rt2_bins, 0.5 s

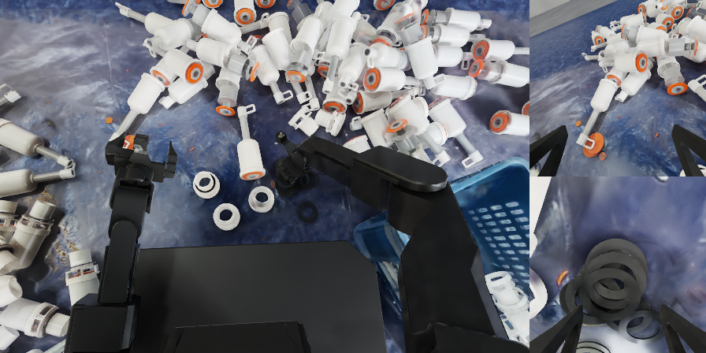R 429 -159 45, 0 11 -99, 62 -78 -8, 72. L 435 224 286, 92 0 -39, -12 -95 -29, 99. Camera 162 -11 955, 26 -6 -96, -4 -100 5

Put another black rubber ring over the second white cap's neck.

0 126 129 125 104 137 86 71 128 128 128 128 128 128 2
